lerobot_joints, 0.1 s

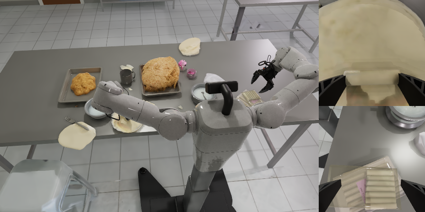R joints 36 -30 -65 -60 53 -27 84, 410 -433 172, -6 44 -90, 99 14 0, 89. L joints 122 27 -84 -94 -59 18 -41, 354 441 58, 10 -15 -98, -82 -57 0, 78. Camera -529 318 1125, 66 -7 -75, -11 -99 0
{"right_j1.pos": 36.3, "right_j2.pos": -30.0, "right_j3.pos": -64.5, "right_j4.pos": -60.0, "right_j5.pos": 52.7, "right_j6.pos": -27.4, "right_j7.pos": 83.9, "right_grip.pos": 100, "left_j1.pos": 122.4, "left_j2.pos": 27.2, "left_j3.pos": -83.5, "left_j4.pos": -93.7, "left_j5.pos": -58.9, "left_j6.pos": 18.2, "left_j7.pos": -41.2, "left_grip.pos": 87}

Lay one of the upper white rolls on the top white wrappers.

{"right_j1.pos": 36.3, "right_j2.pos": -30.0, "right_j3.pos": -64.5, "right_j4.pos": -60.0, "right_j5.pos": 52.7, "right_j6.pos": -27.4, "right_j7.pos": 83.9, "right_grip.pos": 100, "left_j1.pos": 123.3, "left_j2.pos": 27.0, "left_j3.pos": -83.9, "left_j4.pos": -93.7, "left_j5.pos": -58.7, "left_j6.pos": 18.2, "left_j7.pos": -40.3, "left_grip.pos": 100}
